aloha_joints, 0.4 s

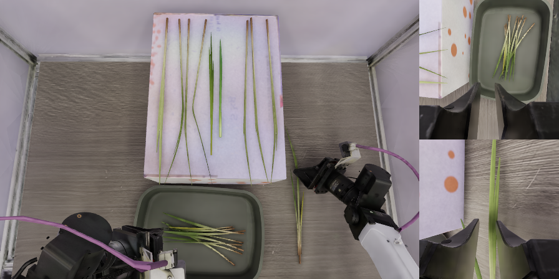R joints -16 98 45 3 -39 12, 376 -289 49, 66 48 -58, 4 -80 -60, 22. L joints -34 84 107 -77 30 48, 226 78 328, 13 -69 -71, -99 -3 -15, 17. Camera 298 -5 851, 21 -2 -98, -1 -100 2
[-0.593, 1.469, 1.862, -1.345, 0.525, 0.838, 0.20, -0.280, 1.705, 0.790, 0.060, -0.686, 0.204, 0.25]

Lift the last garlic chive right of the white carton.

[-0.593, 1.469, 1.862, -1.344, 0.525, 0.838, 0.19, -0.259, 1.717, 0.734, 0.140, -0.649, 0.227, 0.25]
